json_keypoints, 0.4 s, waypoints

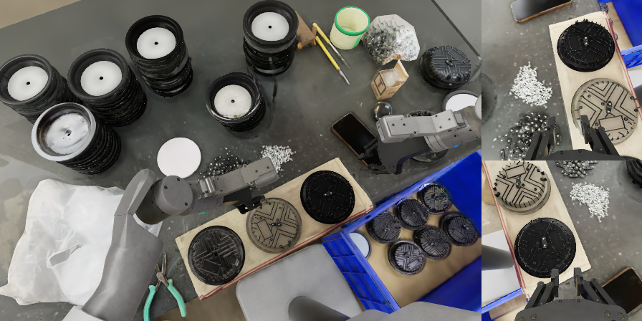R 354 -174 141, 17 57 -80, 96 -27 1, 20. L 400 67 123, -3 -66 -75, -100 8 -4, 33. Camera 267 159 790, 30 -12 -95, -41 -91 -1
{"right": {"points": [334.5, -242.9, 237.0, 335.2, -168.7, 140.6, 373.6, -179.5, 140.9]}, "left": {"points": [403.1, 146.6, 212.6, 373.4, 69.2, 121.8, 426.7, 64.9, 123.8]}}

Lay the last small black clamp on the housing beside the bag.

{"right": {"points": [334.5, -243.0, 236.8, 334.9, -168.8, 140.3, 373.7, -179.6, 140.6]}, "left": {"points": [411.2, 180.8, 182.3, 414.4, 95.6, 93.7, 465.2, 113.8, 94.4]}}
